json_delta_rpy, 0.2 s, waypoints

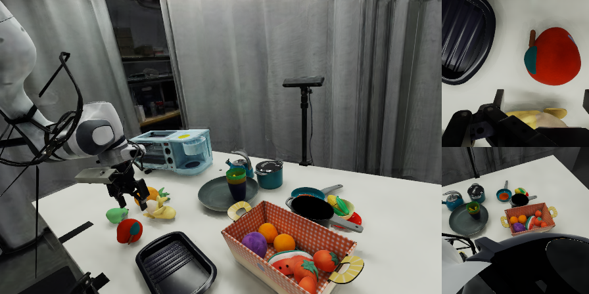R 396 191 116, 1 -3 -100, -33 94 -3, 87. Camera 175 -469 486, 67 67 -32, 66 -74 -15

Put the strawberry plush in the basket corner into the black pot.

{"arm": {"position": {"x": 12.1, "y": -78.7, "z": 36.4}, "rotation": {"roll": -4.9, "pitch": -1.4, "yaw": -6.4}, "grip": 0.54}}
